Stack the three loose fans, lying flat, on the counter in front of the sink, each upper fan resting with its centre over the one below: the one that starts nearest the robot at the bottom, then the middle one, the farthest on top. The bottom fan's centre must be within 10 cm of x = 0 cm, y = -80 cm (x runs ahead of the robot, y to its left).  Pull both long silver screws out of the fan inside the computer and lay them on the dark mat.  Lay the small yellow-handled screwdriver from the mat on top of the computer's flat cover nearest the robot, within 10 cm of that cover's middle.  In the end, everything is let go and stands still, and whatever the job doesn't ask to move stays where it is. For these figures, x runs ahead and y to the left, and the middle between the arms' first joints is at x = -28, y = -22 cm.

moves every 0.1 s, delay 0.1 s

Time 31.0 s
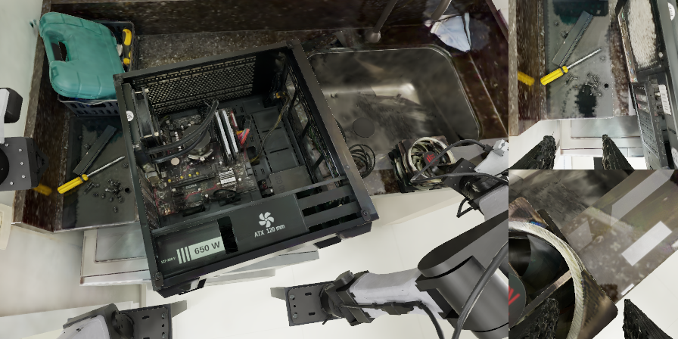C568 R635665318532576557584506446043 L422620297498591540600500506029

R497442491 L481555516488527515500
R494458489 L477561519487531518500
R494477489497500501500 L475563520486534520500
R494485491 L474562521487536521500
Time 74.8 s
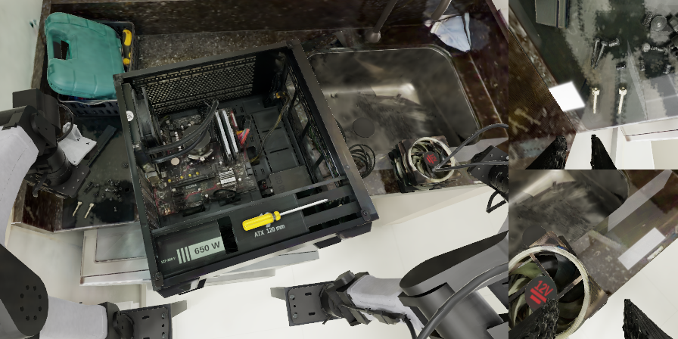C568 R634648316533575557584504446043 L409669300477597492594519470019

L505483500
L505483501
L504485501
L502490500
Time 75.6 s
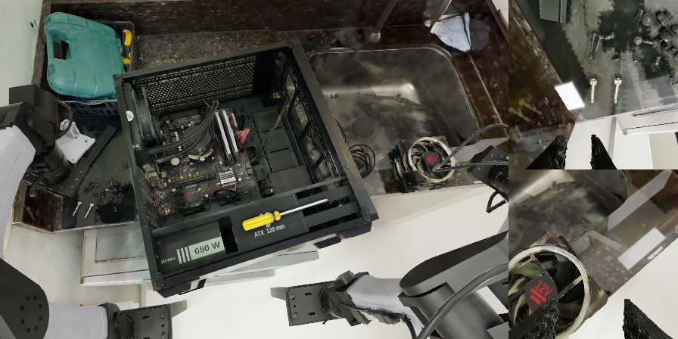C568 R634648316533575557584504446043 L410665300477597493594520471019

hold
hold
hold
hold
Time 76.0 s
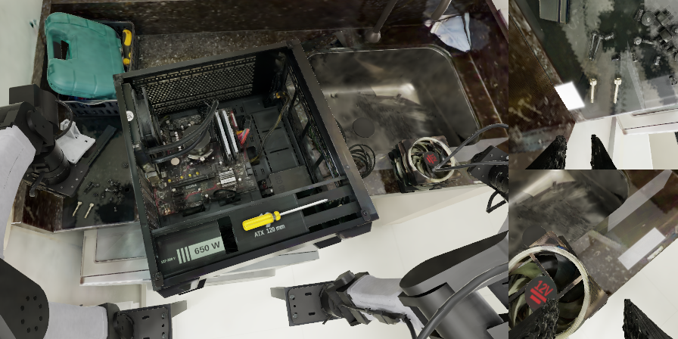C568 R634648316533575557584504446043 L410665300477597493594520471019

hold
hold
hold
hold
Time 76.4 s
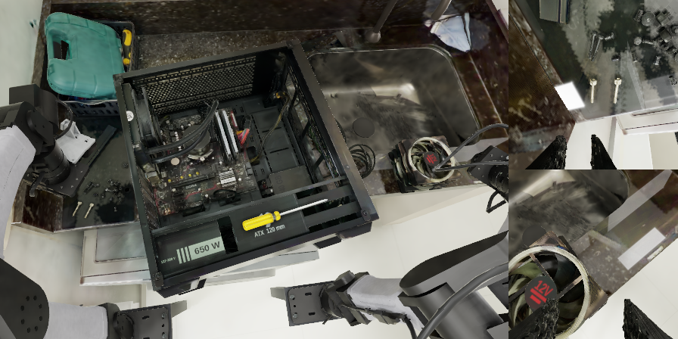C568 R634648316533575557584504446043 L410665300477597493594520471019

hold
hold
hold
hold
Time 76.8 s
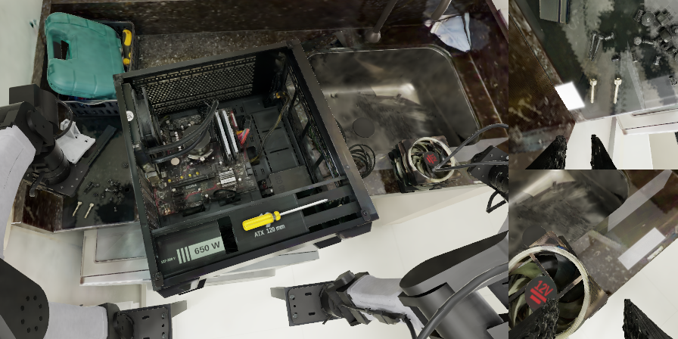C568 R634648316533575557584504446043 L410665300477597493594520471019

done
